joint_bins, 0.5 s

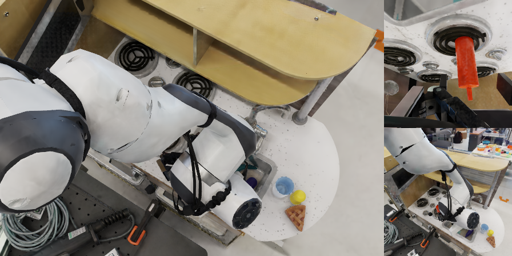R joints 5 53 -29 -116 91 110 -161, 521 -58 114, 26 69 -68, -94 35 0, 66. Camera 287 -270 1078, 29 19 -94, 56 -83 0

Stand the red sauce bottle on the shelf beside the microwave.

127 127 129 128 127 129 128 189
